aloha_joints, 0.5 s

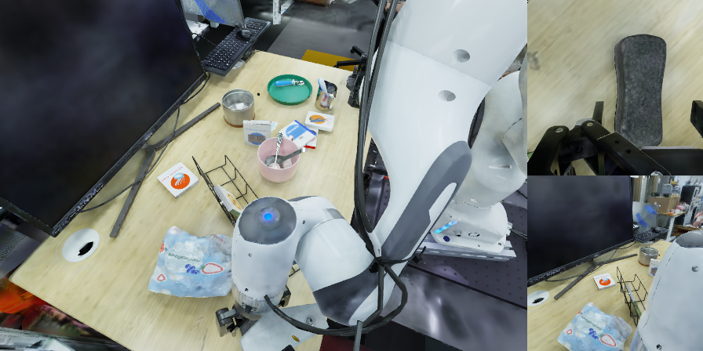R joints 20 24 27 -130 -4 163 88, 368 446 62, -1 24 -97, 67 72 17, 80. Camera 320 497 684, 23 -53 -82, -92 -39 0
[0.341, 0.426, 0.479, -2.274, -0.066, 2.840, 1.536, 0.91]

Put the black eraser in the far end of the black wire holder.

[0.342, 0.424, 0.479, -2.281, -0.066, 2.842, 1.538, 0.91]
